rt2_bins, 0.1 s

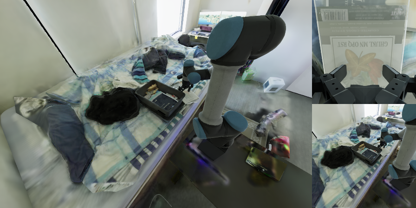R 414 -186 67, -7 -3 -100, -32 -95 5, 70. Camera 63 505 769, 48 -44 -76, -70 -71 -4

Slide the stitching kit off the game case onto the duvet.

0 123 129 128 128 128 128 45
